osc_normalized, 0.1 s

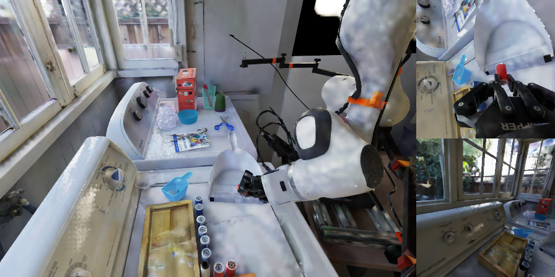R 340 236 93, 53 -44 -72, -80 3 -61, 23. Camera 385 679 558, 12 -83 -54, -99 -15 0

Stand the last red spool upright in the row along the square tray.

[-0.017, 0.057, 0.005, 0.083, -0.034, -0.066, 1.00]
